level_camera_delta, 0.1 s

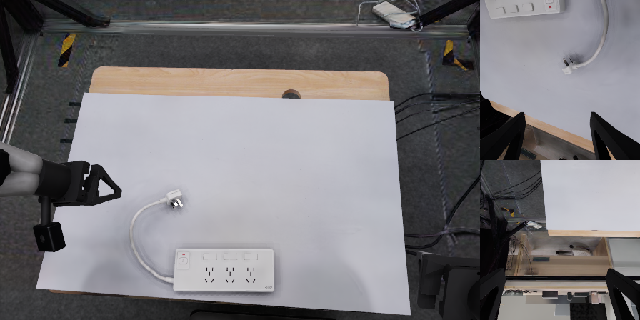R 253 552 66, 3 84 54, -100 0 6, 89. L -283 675 205, 47 88 5, -88 47 11, 57. Camera 894, -5 93 36, 100 6 0

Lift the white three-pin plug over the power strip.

L499507493498500500502
